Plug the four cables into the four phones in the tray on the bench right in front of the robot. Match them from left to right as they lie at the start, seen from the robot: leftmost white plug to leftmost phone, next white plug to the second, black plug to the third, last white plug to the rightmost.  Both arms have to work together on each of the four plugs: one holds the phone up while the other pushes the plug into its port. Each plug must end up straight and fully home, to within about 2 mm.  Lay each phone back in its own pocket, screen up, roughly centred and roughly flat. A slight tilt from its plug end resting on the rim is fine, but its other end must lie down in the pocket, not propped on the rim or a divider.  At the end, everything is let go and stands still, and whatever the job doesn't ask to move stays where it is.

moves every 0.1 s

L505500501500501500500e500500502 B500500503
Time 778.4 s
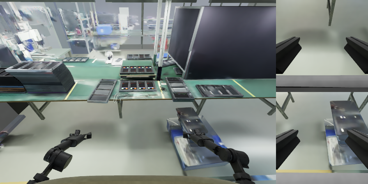C538 R597694373499565576600499502080e602642236 L394697373500566575600500500079e388641238 E500537

R497500499 L524498502499506499500e500500506
R497500500 L544495502497513498500e499499512
R498500500 L564492501496518498500e498499517
R498500500 L581488497497523498500e497498521
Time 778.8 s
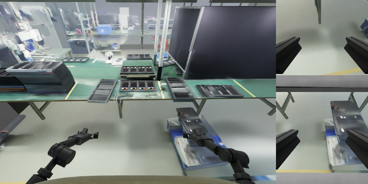C538 R597694373499565576600499502080e602642236 L414695373516569570598498480079e388641244 E500537

R498500499 L593484488497530498500e497497524
L600481476497534499500e498496527
L603477464497537499500e498495529
L600476450498540499500e498493530
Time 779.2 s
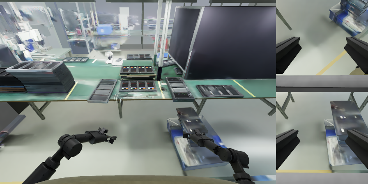C538 R597694373499565576600499502080e602642236 L450688365544572554580496440079e387640253 E500537

L591474439500542499500e498492528
L579475430501542500500e498492527
L564477426501539500500e499492524
L548480428502535500500e499492520
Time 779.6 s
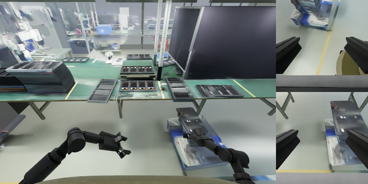C538 R597694373499565576600499502080e602642236 L483678337567571520531497405079e386636265 E500537

L533484437502530499500e498493516
L520488451501523499500e499495512
L511493469501514499500e500497507
L505497486501505500500e500499502
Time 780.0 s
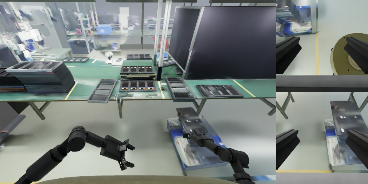C538 R597694373499565576600499502080e602642236 L493673317571570499498500400079e386634270 E500537

L502499495
L501499497
L501500496
L502500496
L502499497
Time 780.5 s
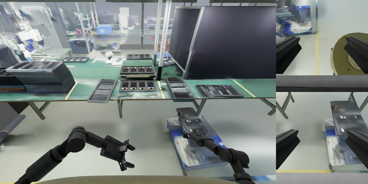C538 R597694373499565576600499502080e602642236 L493673317571571499498500400079e385634270 E500537

L501499498
hold
L500501499499501500460
L500500500499501500460
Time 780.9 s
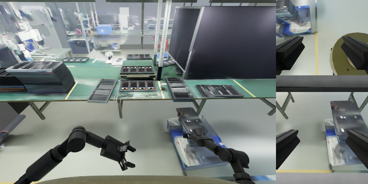C538 R597694373499565576600499502080e602642236 L493673316571570498497500400070e385634270 E500537

L500500500500500500460
L500500500500500500460
L500500500500500500477
L500500500500500500491
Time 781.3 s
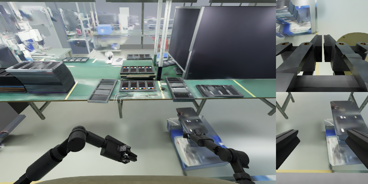C538 R597694373499565576600499502080e602641236 L493672316571571498497500400002e385634271 E500537

hold
L500500500500500500505
L500500500500500500505
L500500500500500500505
L500500500500500500505
L500500500500500500505
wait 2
R493503501499500502500e498500504
R473509503495500506500e493500513
R446514503490499512500e486499525
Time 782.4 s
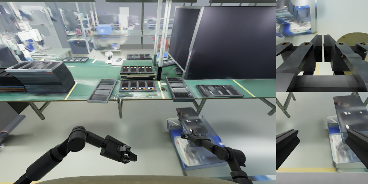C538 R593697372497568574600504501080e601641238 L493672316571571498497500400003e385634271 E500537

R419514503486497516500e479496536
R399510498482495518500e473492545
R385501490479493516500e469486552
R383490480477492512500e467479556
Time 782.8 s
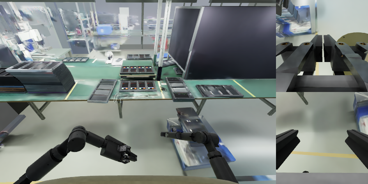C538 R546701370472582549595531502080e588637259 L493672316571571498497500400003e385634271 E500537

R391480469476490507500e466472557
R408473460477490500500e466466555
R431468456479491493500e466461550
R458467458482493487500e468457544
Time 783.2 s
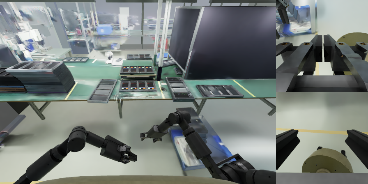C538 R512691352470594515595530502080e575623281 L493672316571571498497500400003e385634271 E500537

R481466463486495483500e471457537
R499468471491498481500e476460529
R508471479495500482500e480466521
R511477487497500485500e485473515
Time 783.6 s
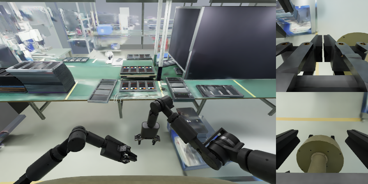C538 R510680341492600502600508501080e566609292 L493672316571571498497500400003e385634271 E500537

R509485494499500491500e491483508
R504494499500500497500e497494503
hold
hold
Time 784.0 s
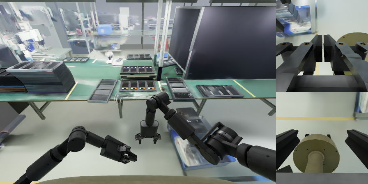C538 R512676340500600501600500501080e563604295 L493672316571571498497500400003e385634271 E500537

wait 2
B505501500
B510503500
B515504500
B518505500
B519506500
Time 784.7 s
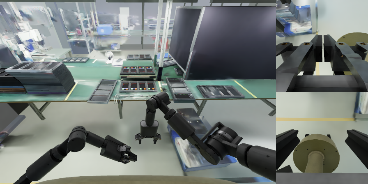C537 R516675344500600501600500502080e567603298 L497672320571571498497500400003e389633273 E500537

B519506500
B519506500
B519506500
B519506500
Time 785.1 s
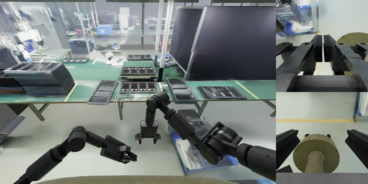C537 R518678342500600501600500501080e569607296 L499675318571571498497500400003e391636272 E500537

B519506500
B519505500
B519505500
B519505500
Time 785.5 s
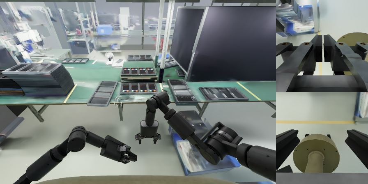C538 R515678342500600501600500501080e566606295 L496674318571571497496500400003e388635273 E500537

B519506500
B519506500
B519506500
B519506500
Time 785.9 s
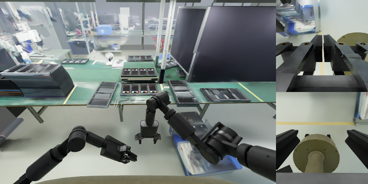C537 R513675340500600501600500502080e565604294 L494672316571571498498500400003e387633269 E500537

B519506500
B519506500
B519506500
B519506500
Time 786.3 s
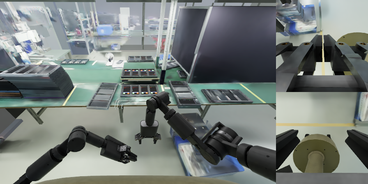C538 R513676343500600501600500501080e564605298 L494673320571571498497500400003e386634274 E500537

B519506500
B519506500
B519506500
B519506500
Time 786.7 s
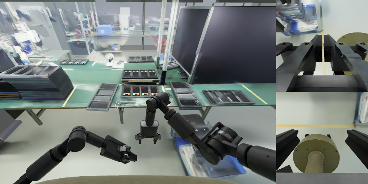C537 R516675342500600501600500502080e568603296 L498672318571571498497500400003e390633272 E500537

B519505500
B519505500
B519505500
B519506500
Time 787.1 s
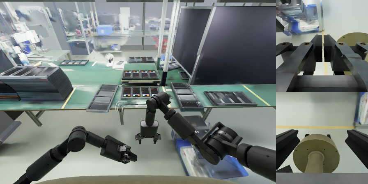C537 R516675343500600501600500502080e567603297 L497672319571571499498500400003e390633272 E500537

B519506500
B519506500
B519506500
B519506500
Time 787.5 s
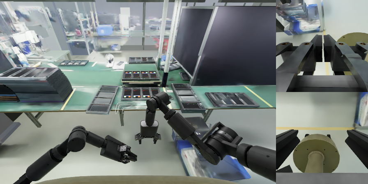C537 R515676345500600501600500502080e566604299 L496672321571571498497500400003e388633275 E500537

B518506500
B518506500
B518506500
B519506500
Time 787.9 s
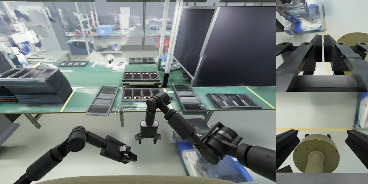C537 R516674343500600501600500502080e568602298 L497671319571571498497500400003e390632273 E500537

B519506500
B519506500
B519506500
B519505500
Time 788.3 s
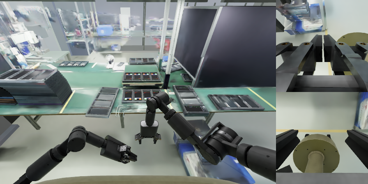C538 R514677341500600501600500502080e566605296 L496673317571571498498500400003e388634271 E500537

B519505500
B519505500
B519506500
B519506500
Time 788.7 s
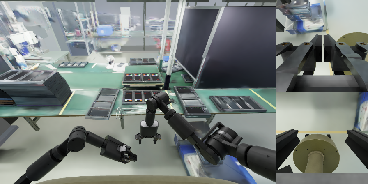C537 R516675344500600501600500503080e568604299 L497672320571571499499500400003e390633272 E500537

B519506500
B519506500
B519506500
B519506500
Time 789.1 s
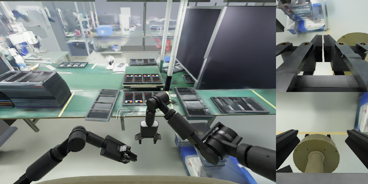C537 R515676344500600501600500502080e567604298 L497673320571571498497500400003e389634274 E500537

B519506500
B519506500
B519506500
B519506500
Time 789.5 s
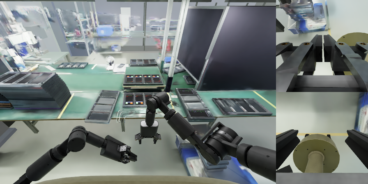C537 R516676343500600501600500501080e567604297 L497673319571571498496500400003e389634274 E500537

B519506500
B519506500
B519506500
B519506500
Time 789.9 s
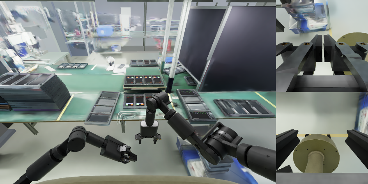C536 R514672346500600501600500501080e565601300 L495669322571571498496500400003e387630277 E500537

B519506500
B519505500
B519505500
B519505500
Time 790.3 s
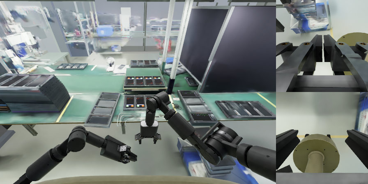C538 R515676343500600501600500502080e566604297 L496672319571571498497500400003e388633273 E500537

B519506500
B519506500
B519506500
B519506500
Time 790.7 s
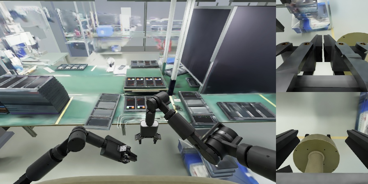C538 R513677338500600501600500501080e564605292 L494674315571571498497500400003e386635269 E500537

B519506500
B519506500
B519506500
B519506500
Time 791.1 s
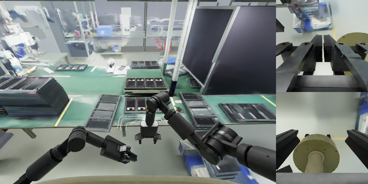C537 R516676343500600501600500502080e568604297 L498673319571571498498500400003e390634272 E500537

B519506500
B519506500
B519506500
B519506500
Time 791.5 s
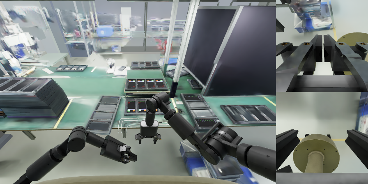C537 R513676347500600501600500503080e565604301 L494673322571571499498500400003e387634275 E500537

B519505500
B519505500
B519505500
B518506500
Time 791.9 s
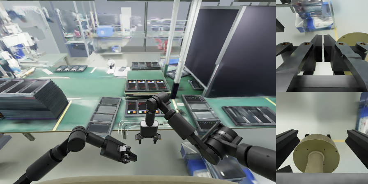C538 R514681343500600501600500502080e565609297 L495677319571571498497500400003e387638273 E500537

B518506500
B519506500
B519506500
B519506500
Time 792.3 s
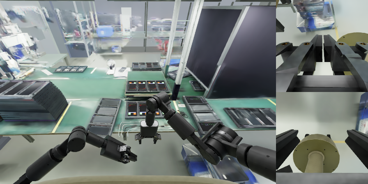C537 R518677343500600501600500502080e569605297 L499673319571571498497500400003e391634273 E500537

B519506500
B519506500
B519506500
B519506500
